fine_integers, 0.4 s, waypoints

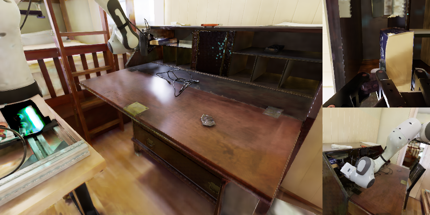R 831 181 148, 99 -15 1, 1 0 -100, 32. Camera -38 -641 274, 65 59 -48, 66 -75 -2
83124,18137,14759,-11257,13116,-13287,3235

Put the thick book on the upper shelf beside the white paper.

83027,18095,13525,-11530,13485,-12996,7490
